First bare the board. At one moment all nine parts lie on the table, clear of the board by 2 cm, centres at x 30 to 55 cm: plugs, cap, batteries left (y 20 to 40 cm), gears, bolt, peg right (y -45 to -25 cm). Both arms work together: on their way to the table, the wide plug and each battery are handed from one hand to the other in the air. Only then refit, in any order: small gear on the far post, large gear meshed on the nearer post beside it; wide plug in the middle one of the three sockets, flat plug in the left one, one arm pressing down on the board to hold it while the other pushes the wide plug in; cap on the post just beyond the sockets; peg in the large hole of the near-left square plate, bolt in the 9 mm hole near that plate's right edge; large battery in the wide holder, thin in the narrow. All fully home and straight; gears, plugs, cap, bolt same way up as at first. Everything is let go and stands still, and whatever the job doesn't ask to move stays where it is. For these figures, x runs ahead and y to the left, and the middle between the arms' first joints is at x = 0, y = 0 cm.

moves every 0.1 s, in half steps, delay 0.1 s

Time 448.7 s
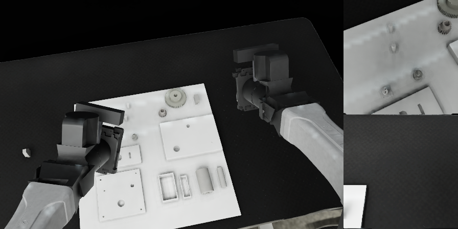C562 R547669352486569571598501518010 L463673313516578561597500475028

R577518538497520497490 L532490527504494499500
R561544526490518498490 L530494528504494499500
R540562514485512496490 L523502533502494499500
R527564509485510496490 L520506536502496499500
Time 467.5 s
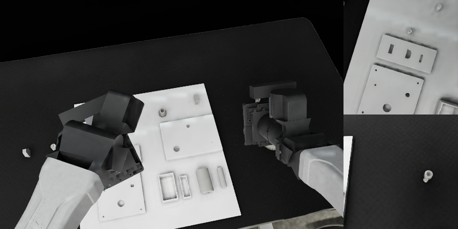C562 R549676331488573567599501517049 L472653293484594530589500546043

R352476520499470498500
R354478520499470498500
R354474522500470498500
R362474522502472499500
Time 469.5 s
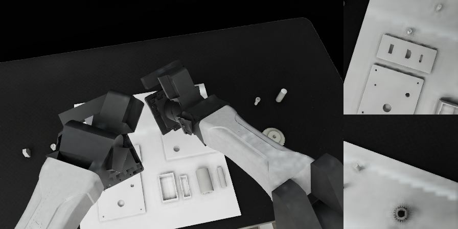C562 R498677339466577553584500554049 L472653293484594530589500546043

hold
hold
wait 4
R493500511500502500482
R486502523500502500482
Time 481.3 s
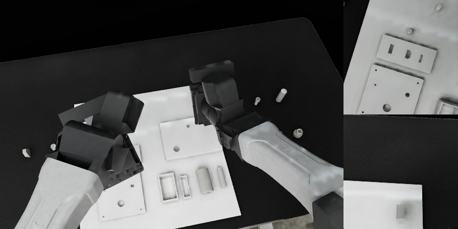C562 R520673345480564574597501525031 L472653293485594531589500546043

R500520502
R500512500
R502504500
hold
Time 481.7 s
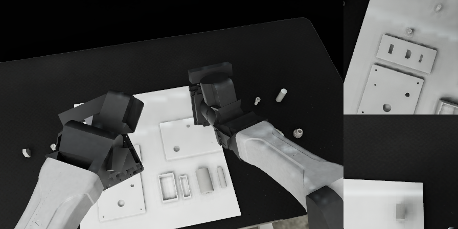C562 R520676346481565574597501524031 L472653293485594531589500546043

hold
hold
R497502514
R493502529
R486502548
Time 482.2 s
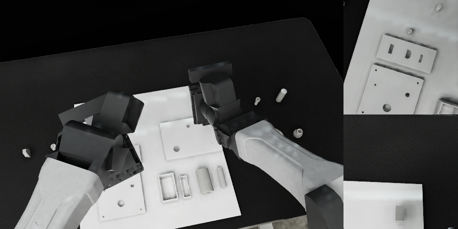C562 R519676347481564574597501523031 L472653293485594531589500546043

R484504554
R491516541499502498500
R499528527
R504540507
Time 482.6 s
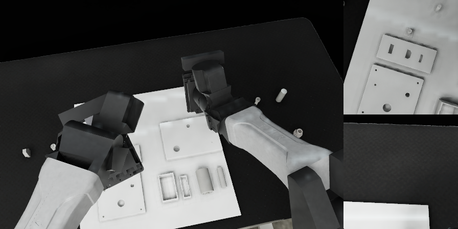C562 R516677355482564575597501523031 L472653293485594531589500546043

R504544501
R505534497
R507536489
R510538484493500496500
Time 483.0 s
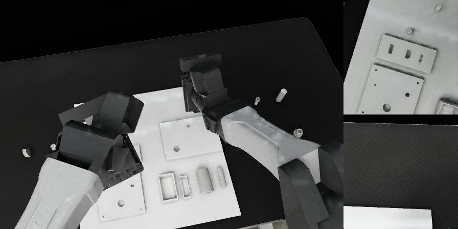C562 R515680358482562576597501523031 L472653293485594531589500546043

R511542480493500496500
R512540478493500496500
R512536478491500496500
R511534480491500496500
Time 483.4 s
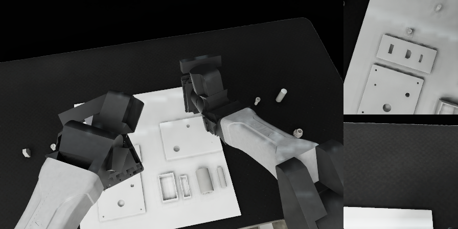C562 R515681358482561577597501523031 L472653293485594531589500546043

R509530480491498496500
R509530480491500496500
R509530482491500496500
R509528482493500496500
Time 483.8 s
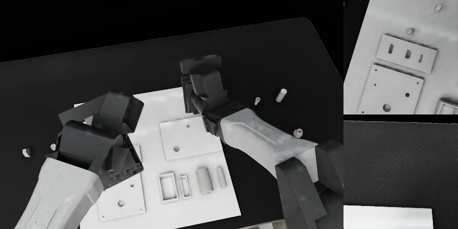C562 R515682358482562576597501523031 L472653293485594531589500546043

R507520487494500499500
R504510493
hold
hold
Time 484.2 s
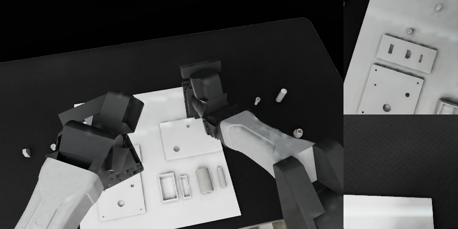C562 R516685356483564575597500523031 L472653293485594531589500546043

hold
R500498500500500500469
R500498500500498500468
R500498500500500500484
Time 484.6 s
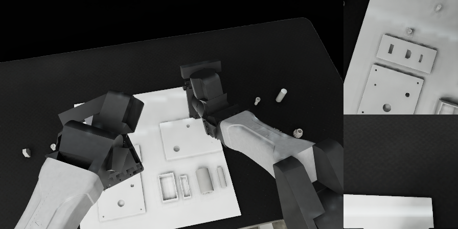C562 R516685355483565574597500523013 L472653293485594531589500546043

R500498500500498500491
R500498500500498500491
R500498502500498500491
hold
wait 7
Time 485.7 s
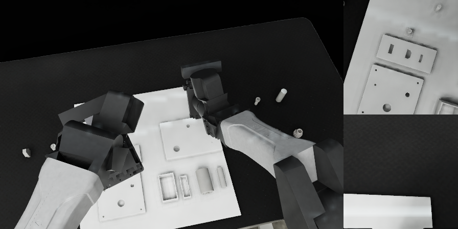C562 R517686355483565574597500523010 L472653293485594531589500546043

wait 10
R500496502
hold
hold
hold
R500482502504500501491
R499468504505500503491
R497434505513500505491
R492400508520500509491
R486380498526498511491
R480374489528498511491
R473408460526496511491
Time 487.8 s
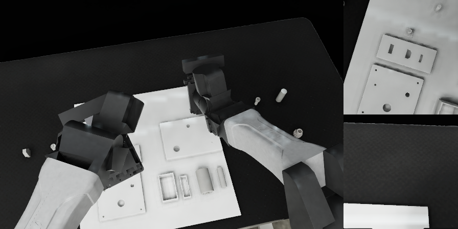C562 R516676357481559578597501523009 L472653293485594531589500546043

R464454431519494507491
R447494391515490504491
R438506371515490504491
R436500356519492507491
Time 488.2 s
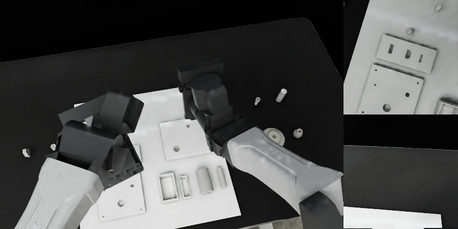C562 R509669348473548583595503530009 L472653293485594531589500546043

R438490354523494508491
R442488355522496510491
R447494354522496510491
R452498358520498509491
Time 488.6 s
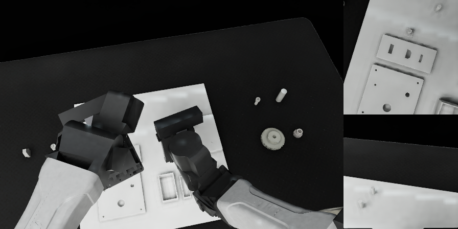C562 R494669324462536585591502540009 L472653293485594531589500546043

R456500359521500507491
R466498376519502507491
R478496393519504507491
R484498426515508506491
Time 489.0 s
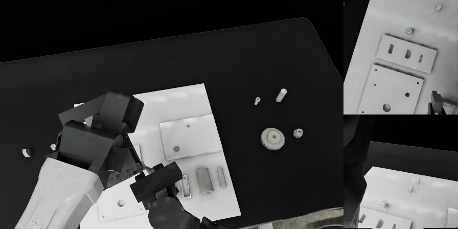C562 R481669301452524585587501549009 L472653293485594531589500546043

R482506448510510502491
R478516482505510497491
R465510508503508497491
R462492519503506503491
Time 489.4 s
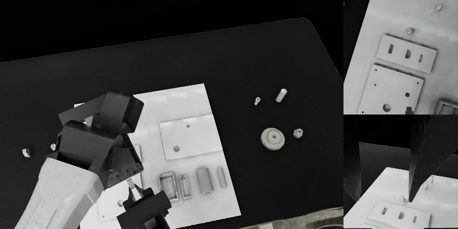C562 R476670293453520586587500549009 L472653293485594531589500546043

R467488516503504503491
R488496507
hold
hold
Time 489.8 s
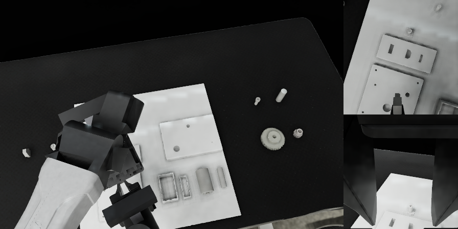C562 R470669296453518586588500548009 L472653293485594531589500546043

hold
hold
hold
hold
hold
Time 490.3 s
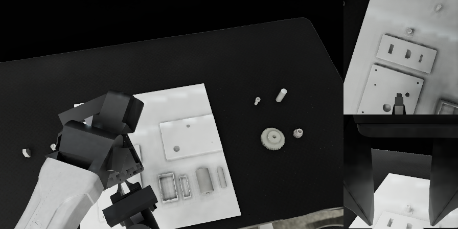C562 R471669296454518587588500547009 L472653293485594531589500546043

hold
hold
hold
hold
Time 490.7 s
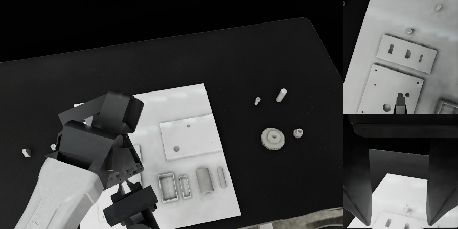C562 R471669296455518587589500546009 L472653293485594531589500546043

L494514507
L487526511498498500500
L481546516498496500500
L476564512493496502500
L475570508489496501500
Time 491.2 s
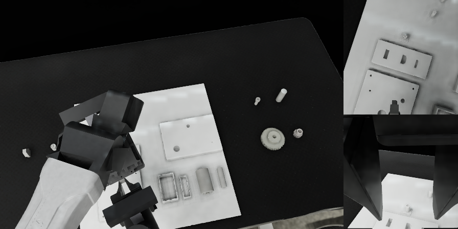C562 R471669296454518587589500546009 L472655296485593534588497547043

L478572507489498503500
L483570504489500503500
L484564500487502503500
L484556498487502503500
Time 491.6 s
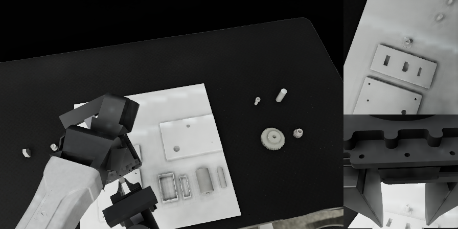C562 R471669296454518587589500546009 L470661298485593534587496548043

L484550498489502503500
L486544497489502501500
L487540493489500501500
L487538493489500501500
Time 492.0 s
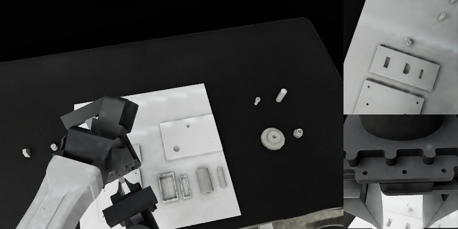C562 R471669296454518587589500546009 L469663299485593534588497548043

L489536493489500501500
L489534493489500501500
L489534495489500501500
L491530494491500502500
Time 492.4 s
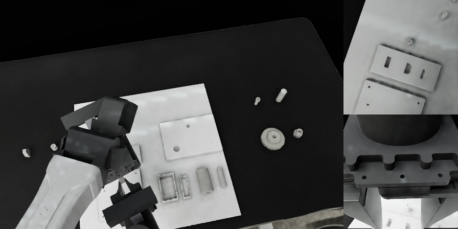C562 R471669296454518587589500546009 L469664299485593533588497548043

L495518497493502502500
L499506498
hold
hold
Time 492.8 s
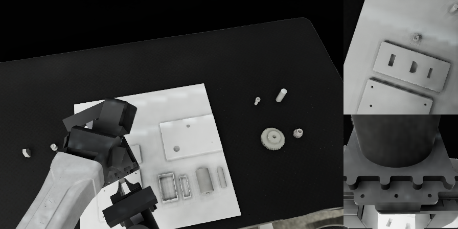C562 R471669296454518587589500546009 L468668298484594529588500548043

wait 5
L501496502
L501496504
L501496504
L501496504
L501496504
L501496504
L501496504
L501498504
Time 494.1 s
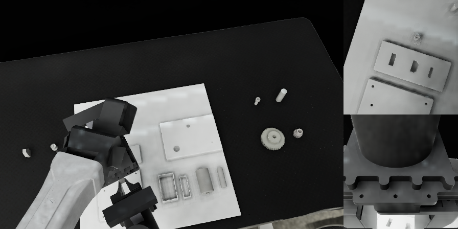C562 R471669296454518587589500546009 L468668298484594529588500547043

hold
hold
hold
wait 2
L500500500500500500460
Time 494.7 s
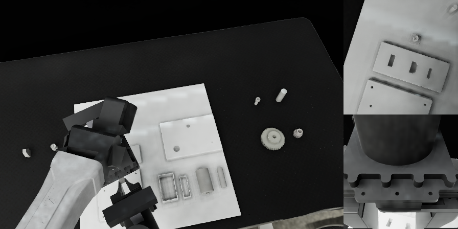C562 R471669296454518587589500546009 L468667298484594529588500547043

L500500500500500500460
L500500500500500500473
L498500500502498500491
L500500500502498500491
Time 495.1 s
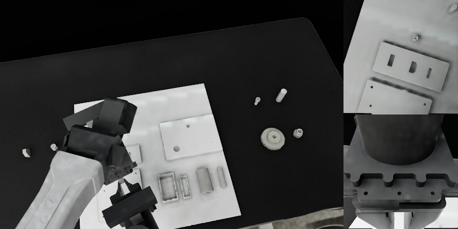C562 R471669296454518587588500547009 L468667298484594529588500547010

L498500500500498500491
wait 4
R501500502500502500540
R501500502500502500540
R501500502500502500536
R501500502500502500515
hold
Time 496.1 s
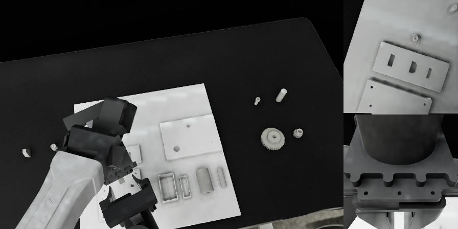C562 R471669296454518587588500547052 L468667298484594529588500548010

hold
hold
hold
hold
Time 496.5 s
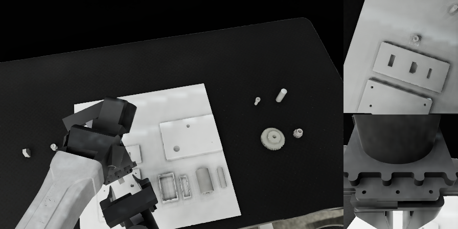C562 R471669296455518587589499546052 L468667298484594529588500548010

R501500494
R503500486
R511504474
R516506461
R528508454 L495498513
R533500453 L487496526
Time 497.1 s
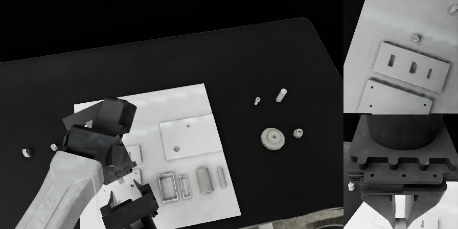C562 R472672292455520587589497546052 L468667298484594529588500548010

R539488460497502505500 L474494530
R544480466494504507500 L463494530498504500491
R552478476490508506500 L446498511494506499491
R556482483486510505500 L435502498491508496491
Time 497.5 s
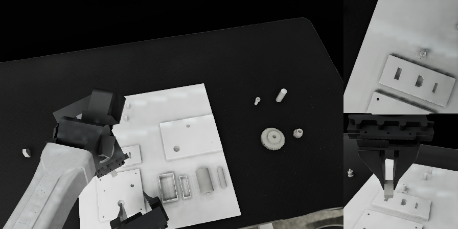C562 R478673287456523587589496546052 L462667302483594529586500551010

R564484483482512506500 L408508479485510492491
R570484483480512507500 L387512465482512489491
R579484483478514507500 L369514454478514488491
R584486486476518506500 L367514447477516486491
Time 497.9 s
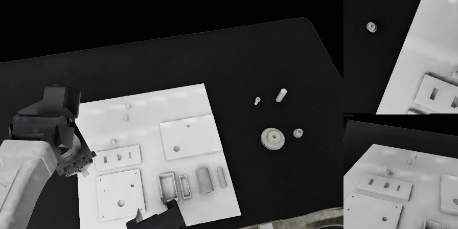C562 R489673283463534586591494541052 L444668301484596522585502553010

R586488487473518508500 L372512451479518484491
R585490485473518510500 L375514457481520485491
R579494483473516510500 L374514468483520485491
R573498482471514509500 L371512473485520486491
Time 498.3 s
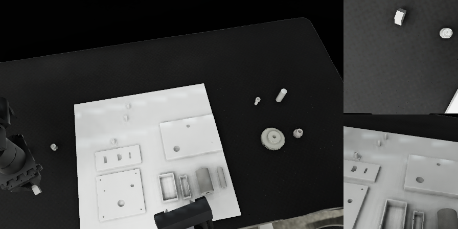C562 R505671282475547585595494531052 L418670291490599509584504554010

R565502482473512510500 L386508479489518487491
R554500481477510511500 L397510484491518487491
R539500483481506512500 L424524489491518487491
R533502484482504508500 L440540491487516486491
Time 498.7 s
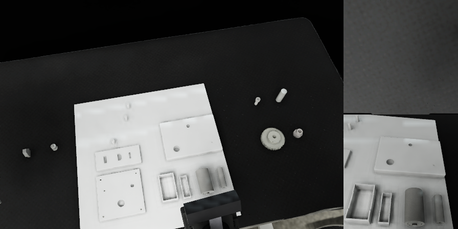C562 R518670280484558580597495523052 L397671286495600500585504552010

R528506489484502506500 L471560491484514483491
R520506493486502507500 L491574494484512483491
R510508502490500508500 L505564495486510484491
R502512509492498506500 L509550498489508487491
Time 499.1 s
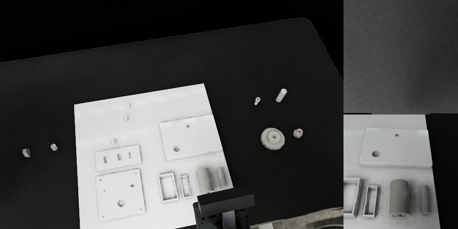C562 R523671279487563577598497519052 L392681283502599489587503549010

R496512509494496507500 L507530504496506491491
R494516507495494503500 L504518507500506494491
R497520503496494501500 L504512507501504494491
R500520502496494499500 L504514507500504494491
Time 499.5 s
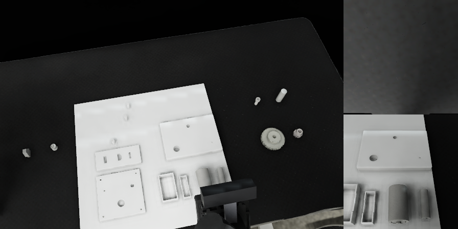C562 R523671282486563576598500518052 L392686282505599485588503548010

R503518497494494499500 L506512508500504494491
R504518493494494499500 L506510508501504494491
R504516493496494499500 L506506508501504494491
R504514493496496499500 L506504508501504494491
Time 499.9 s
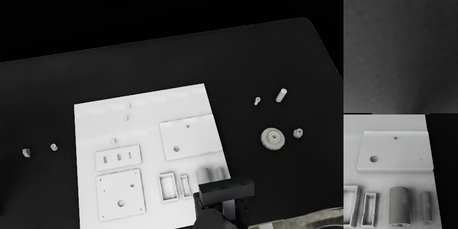C562 R522672283486563576598500519052 L392687282506599484588503548010

R504514493496496499500 L506504508503504495491
R504514491 L506506508503504495491
R504512493 L505506505
R501506494 L503506505
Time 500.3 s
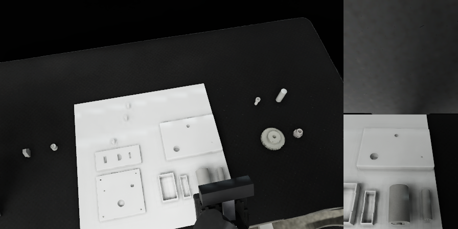C562 R523673283486564575598499520052 L392687282507599484588501547010

R498500500 L501504504
hold
hold
hold
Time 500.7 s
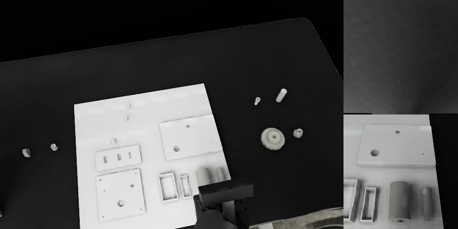C562 R523674282485565575598499521052 L393688282508598484589500546010

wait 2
R497500514 L500498500500500502540
R493502529 L500498500500500502540
R490504547 L500498500500500502540
R489510559 L500498500500500502527
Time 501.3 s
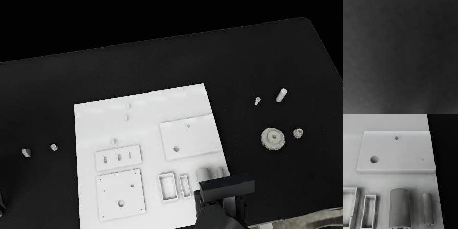C562 R523674285485564576598501519052 L393688282508598485589500546046

R482502561 L498484501503500503508
R472492561 L495470503507500504505
R473502543501494502500 L495442511515500508500
R477520525501494502500 L497414518523502514500
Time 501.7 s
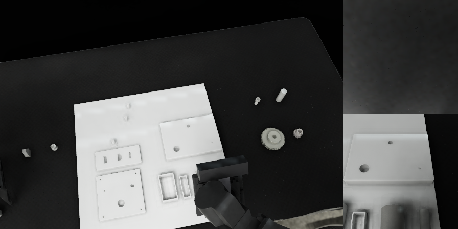C562 R522677294487565575598500518052 L393688282508598485589500546064

R485530511 L509400523529502518500
R494542499 L522396518529500518500
R504544493495500495500 L557424511520500511500
R504536491495500495500 L584454503511500505500
